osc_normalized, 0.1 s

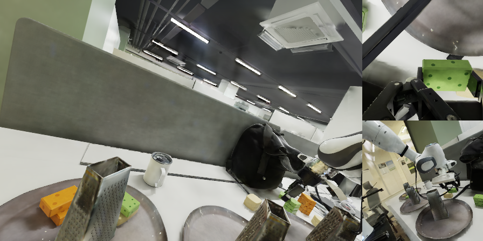R 611 -270 96, 25 13 -96, -42 91 1, 61. Camera 312 513 346, 88 -45 -16, -37 -86 36

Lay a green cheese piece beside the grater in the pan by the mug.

[-0.010, 0.048, -0.001, -0.001, 0.008, 0.039, 0.55]
